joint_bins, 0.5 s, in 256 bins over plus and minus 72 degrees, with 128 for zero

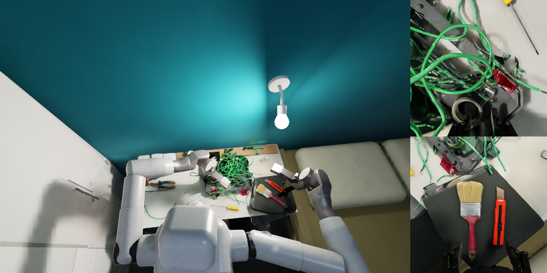R joints 61 110 -71 -110 28 35 69, 257 -469 161, 6 18 -98, 77 -64 -7, 69. L joints -92 1 116 -78 -33 22 -56, 348 -95 54, -14 -15 -98, -74 67 0, 30. Camera 8 -46 1265, 47 -2 -88, -4 -100 0

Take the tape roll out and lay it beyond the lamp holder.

128 128 128 128 128 128 128 255 133 128 127 130 133 128 128 0
